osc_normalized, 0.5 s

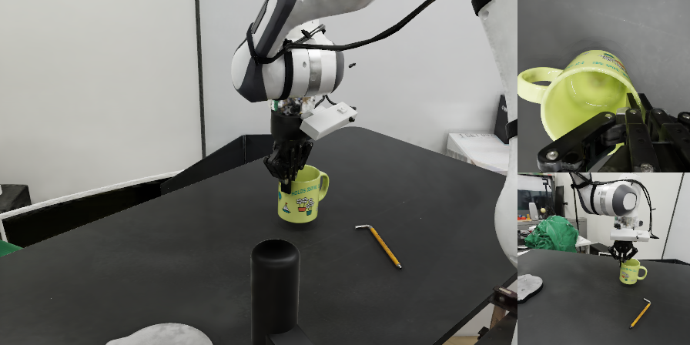R 606 -219 101, 2 0 -100, -15 99 0, 6. Camera -108 513 625, 66 -61 -43, -68 -74 0

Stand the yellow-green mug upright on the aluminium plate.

[-0.107, 0.364, 0.063, 0.001, -0.001, -0.285, 1.00]
